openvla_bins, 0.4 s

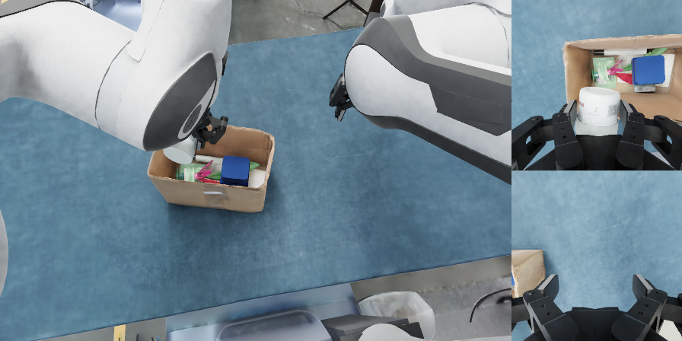R 197 -92 585, 0 38 92, 99 15 -6, 85. L -128 -57 578, -22 35 91, 96 23 14, 49. Camera 758, 1 -39 -92

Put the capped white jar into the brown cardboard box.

129 128 128 127 127 128 254 127 128 127 128 129 129 27
